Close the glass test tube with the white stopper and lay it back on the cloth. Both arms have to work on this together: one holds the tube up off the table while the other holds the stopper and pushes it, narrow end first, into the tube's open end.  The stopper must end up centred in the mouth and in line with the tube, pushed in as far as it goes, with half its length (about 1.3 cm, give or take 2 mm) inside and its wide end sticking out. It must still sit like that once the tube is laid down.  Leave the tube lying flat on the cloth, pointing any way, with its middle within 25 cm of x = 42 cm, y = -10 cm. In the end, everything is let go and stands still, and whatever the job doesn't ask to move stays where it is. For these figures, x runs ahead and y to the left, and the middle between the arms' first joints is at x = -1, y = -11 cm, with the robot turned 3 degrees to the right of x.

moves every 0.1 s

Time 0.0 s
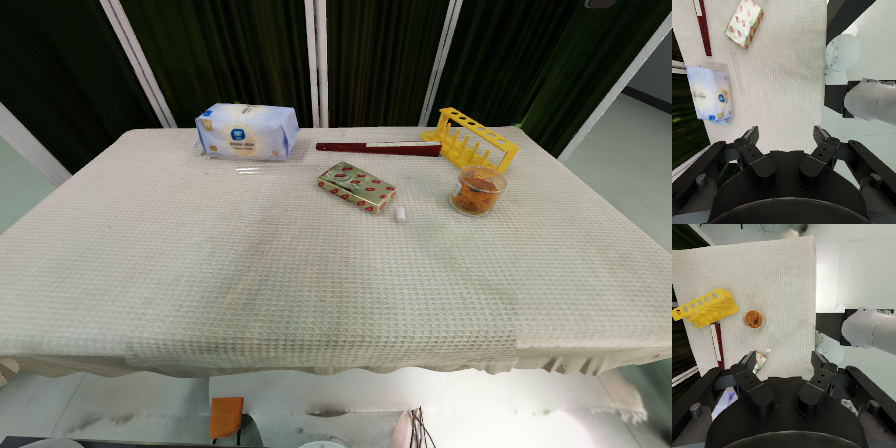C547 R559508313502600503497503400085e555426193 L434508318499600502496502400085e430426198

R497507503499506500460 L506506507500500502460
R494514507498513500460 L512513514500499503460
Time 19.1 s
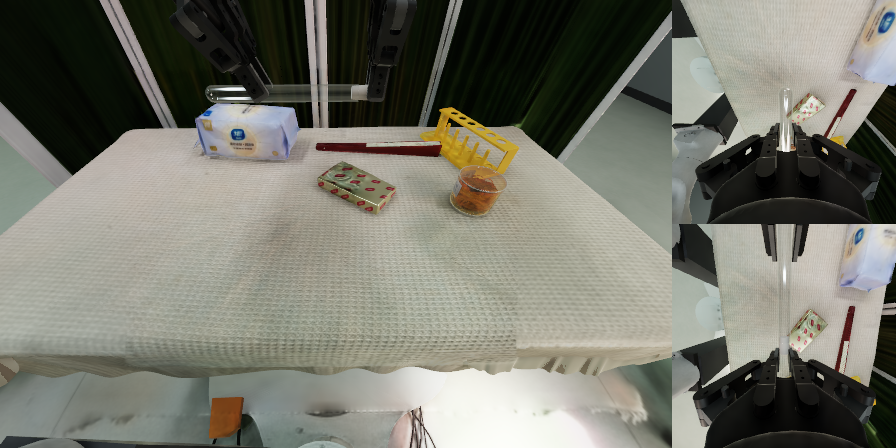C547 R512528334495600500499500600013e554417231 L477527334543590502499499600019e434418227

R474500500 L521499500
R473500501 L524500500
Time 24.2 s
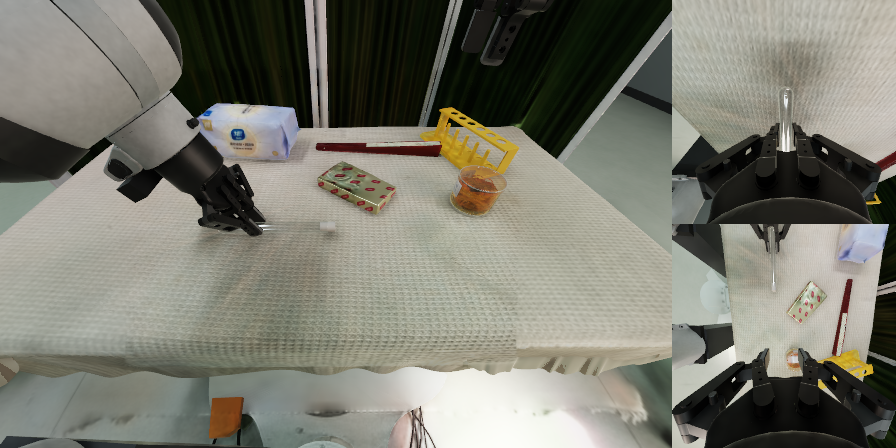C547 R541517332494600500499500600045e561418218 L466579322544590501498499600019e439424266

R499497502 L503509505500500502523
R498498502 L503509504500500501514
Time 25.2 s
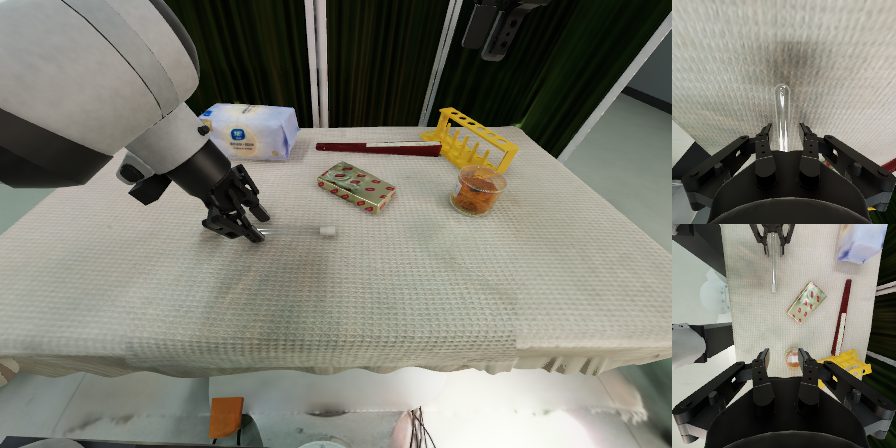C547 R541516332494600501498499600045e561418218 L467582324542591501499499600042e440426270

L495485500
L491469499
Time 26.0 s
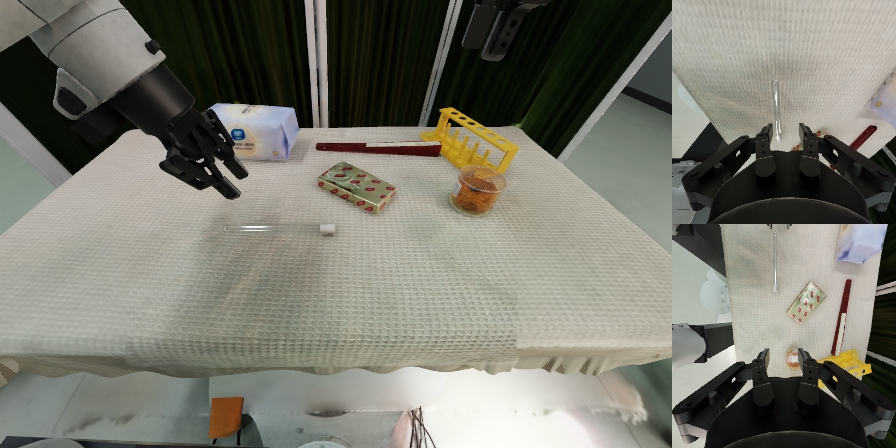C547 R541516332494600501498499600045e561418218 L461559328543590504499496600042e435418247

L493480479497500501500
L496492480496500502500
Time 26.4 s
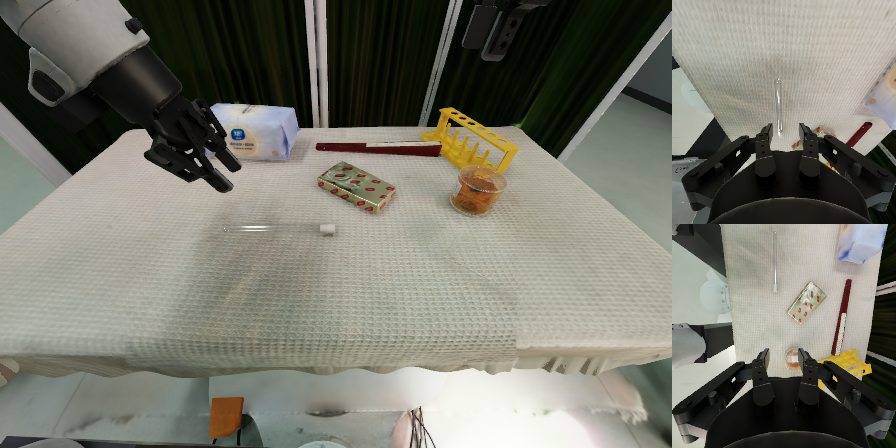C547 R541516332494600500498499600045e561418218 L460557327543590504498496600042e434418242

L498498484496500501500
L498497487497500501500
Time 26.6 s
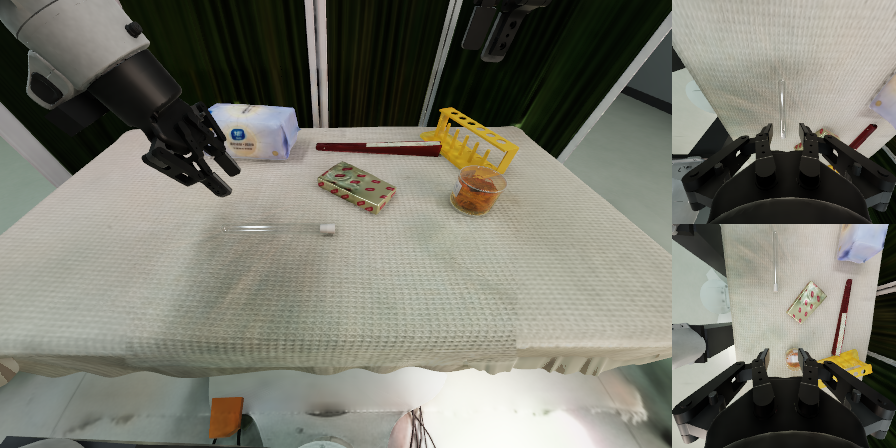C547 R541516332494600500498500600045e561418218 L460557325543590502499499600042e434418242

L498495491
L499495495
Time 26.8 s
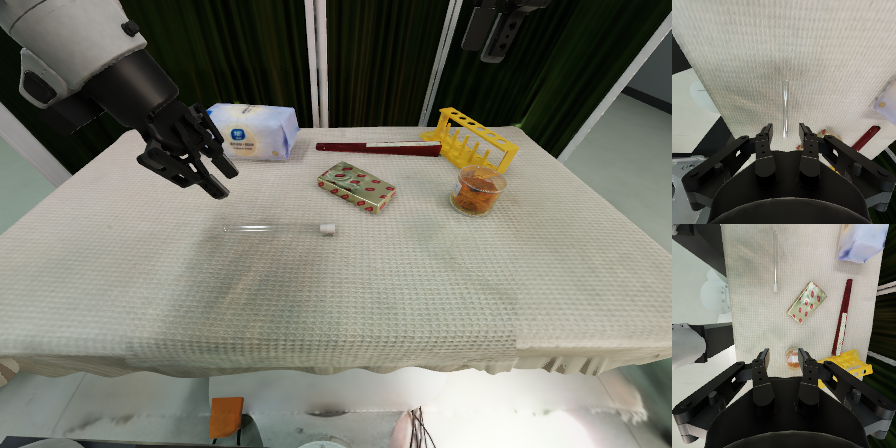C547 R541516332494600500498500600045e561418218 L459557324542591501498500600042e434418241

L500496498
hold
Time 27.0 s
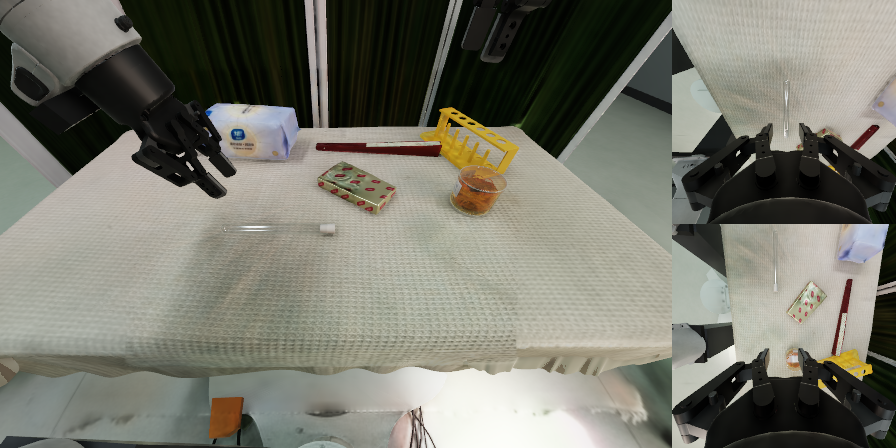C547 R541516332494600500498500600045e561418218 L459556323542591502498499600042e433417239

hold
L501502501
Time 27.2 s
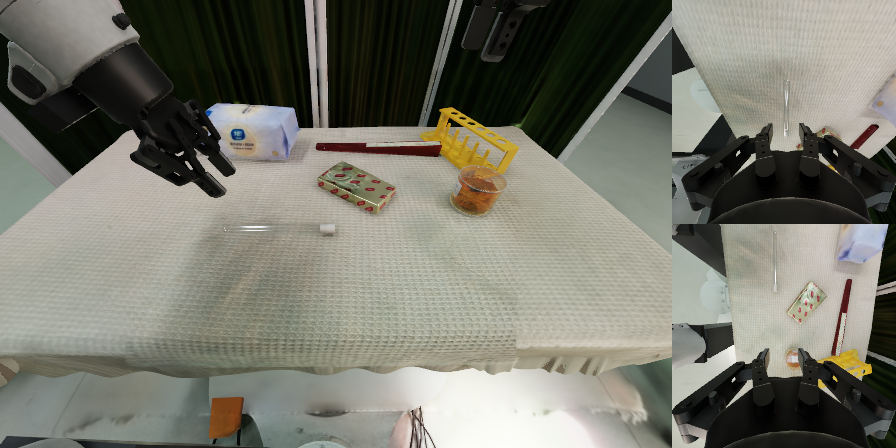C547 R541516332494600500498500600045e561418218 L459555323542591502498499600042e433417238

L501502501
L501502501
L501502501
L501502501
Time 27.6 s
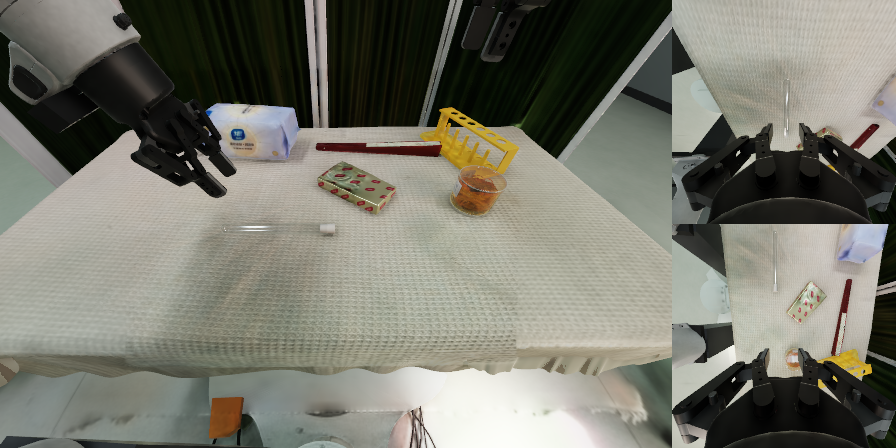C547 R541516332494600500498500600045e561418218 L459555323542591502498499600042e433417238

L500502502
L500502502
L500502502
L500502502
L500502502
L500502502
L500502502
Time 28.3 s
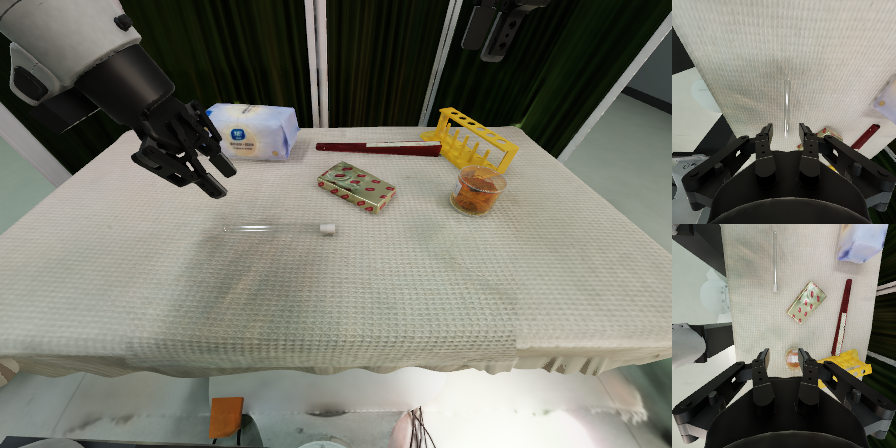C547 R541516332494600500498500600045e561418218 L459556323542591501498499600042e433417238

L500501502
L500501503
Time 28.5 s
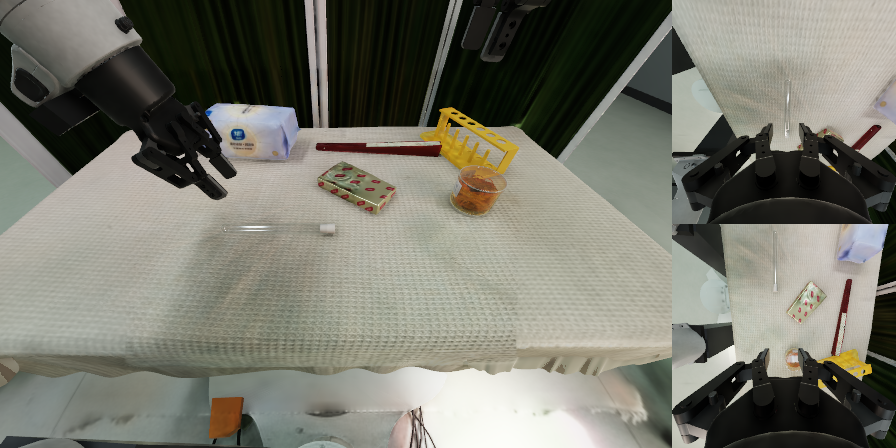C547 R541516332494600500498500600045e561418218 L459556323542591501498500600042e433417239

L500500503
L500500503
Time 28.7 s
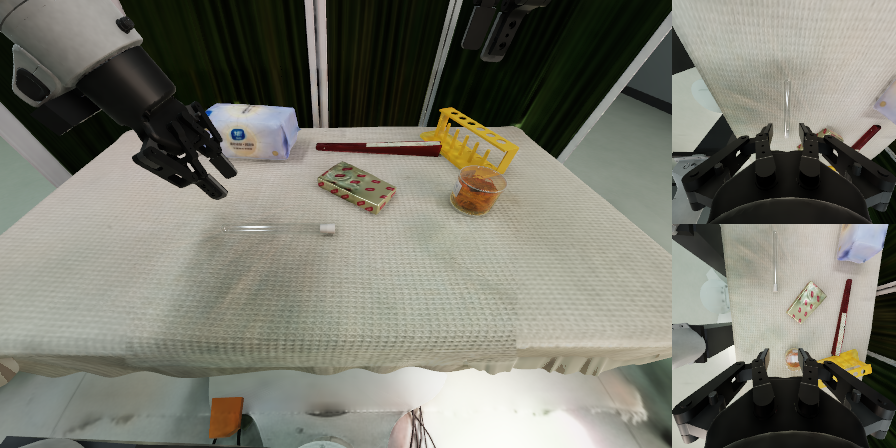C547 R541516332494600500498500600045e561418218 L459556323542591501498500600042e433417239

L500500502
hold
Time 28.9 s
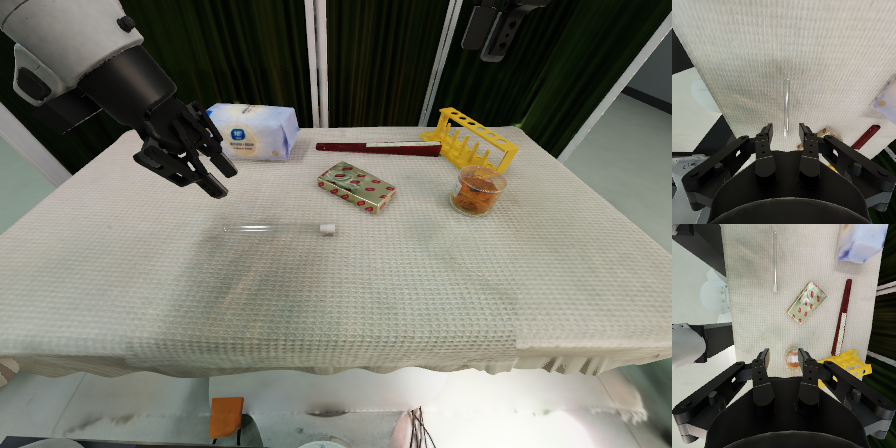C547 R541516332494600500498500600045e561418218 L459556323542591501498500600042e433417239

done
